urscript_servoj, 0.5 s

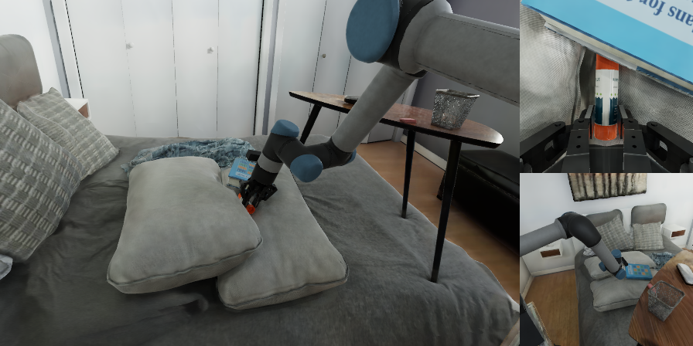R joints -185 -10 70 -165 -77 13, 783 115 -304, 26 19 -94, -25 -93 -26, 25. Camera 75 657 243, 70 -57 -44, -60 -80 7
servoj([-3.2349, -0.1687, 1.2275, -2.8811, -1.3506, 0.2238])
rq_move(179)

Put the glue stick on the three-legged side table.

servoj([-3.2353, -0.2509, 1.3636, -2.9382, -1.3514, 0.2233])
rq_move(254)
